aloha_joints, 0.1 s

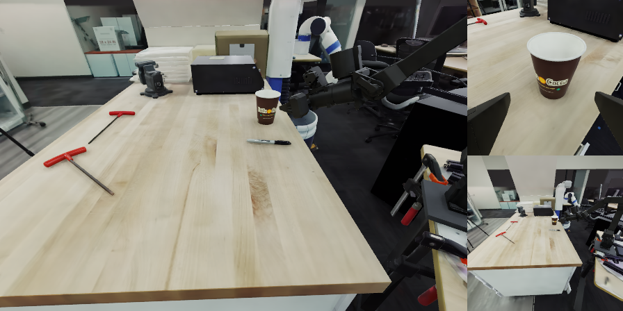R joints -12 95 45 26 -1 0, 457 -93 96, 90 -17 -41, -19 -98 0, 86. Camera 255 547 334, 46 -69 -56, -84 -55 -1
[-0.204, 1.664, 0.786, 0.458, -0.012, -0.001, 1.00]

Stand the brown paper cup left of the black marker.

[-0.205, 1.690, 0.780, 0.500, -0.013, -0.002, 1.00]
